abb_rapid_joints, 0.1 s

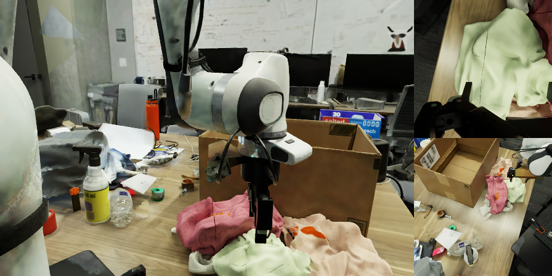R joints -4 9 6 -151 -5 160 53, 430 20 138, 0 0 -100, 73 69 0, 87. Camera 8 -257 469, 68 68 -27, 71 -71 0
MoveAbsJ [-4.1,8.8,5.5,-150.9,-5.2,160.4,52.5], vmax, fine, tool0;
g_MoveTo 87.1;

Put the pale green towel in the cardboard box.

MoveAbsJ [-3.7,14.0,4.5,-150.1,-7.5,164.8,53.9], vmax, fine, tool0;
g_MoveTo 87.8;
